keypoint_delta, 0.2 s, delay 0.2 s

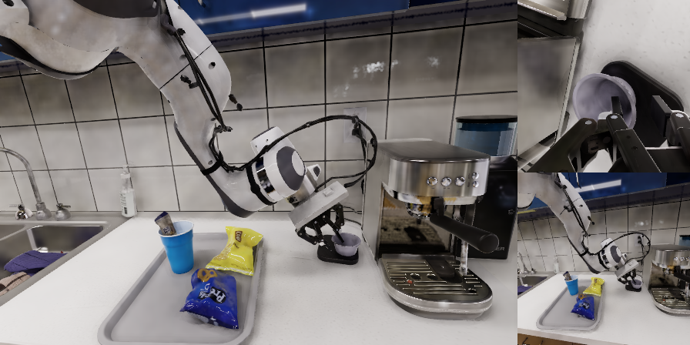R 173 360 599, 49 87 5, -86 49 -14, 34. Camera 414, -2 25 97, 100 7 0

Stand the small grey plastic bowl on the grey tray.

R504506503497500505506496507
